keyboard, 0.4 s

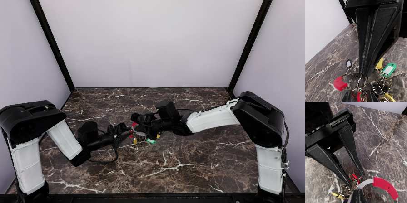R -71 561 454, -86 47 20, 10 -23 97, 2. L -111 580 455, 84 17 52, 43 39 -82, 20. Camera 656, 0 65 76, 100 0 0

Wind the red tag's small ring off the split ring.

R> x2 L> x1
